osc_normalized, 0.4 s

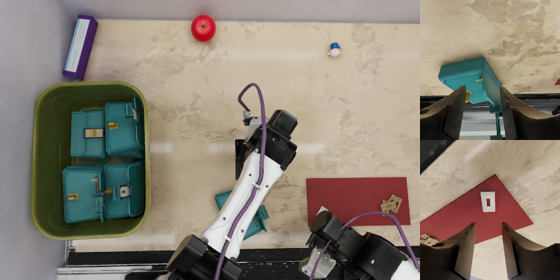R 169 -150 71, -3 0 -100, 59 81 -2, 36. L 299 62 95, -9 0 -100, 0 -100 0, 40. Camera 307 199 870, 12 -4 -99, -1 -100 4

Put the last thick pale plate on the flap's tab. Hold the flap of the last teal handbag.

[-0.004, -0.017, -0.083, -0.003, -0.003, 0.021, 0.16, 0.002, 0.000, -0.001, 0.001, 0.001, 0.001, 0.06]
